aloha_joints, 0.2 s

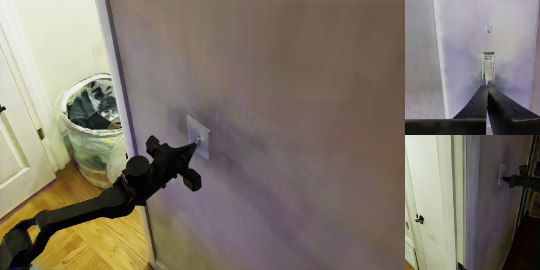R joints -8 131 114 21 -13 2, 680 -50 313, 99 10 6, 10 -99 -2, 0. Camera 206 -684 1341, 39 49 -78, 78 -63 -1
[-0.132, 2.287, 1.984, 0.369, -0.232, 0.030, 0.00]

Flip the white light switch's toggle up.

[-0.131, 2.263, 1.977, 0.363, -0.227, 0.029, 0.00]
